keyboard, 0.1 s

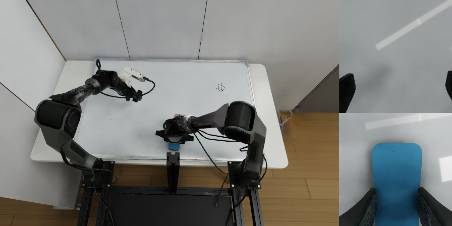R 16 906 354, 5 98 21, 98 -1 -18, 42. L -190 814 545, 20 93 32, 86 0 -52, 100. Camera 938, -1 88 47, 100 1 0

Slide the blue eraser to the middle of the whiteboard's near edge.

R> a4 x42
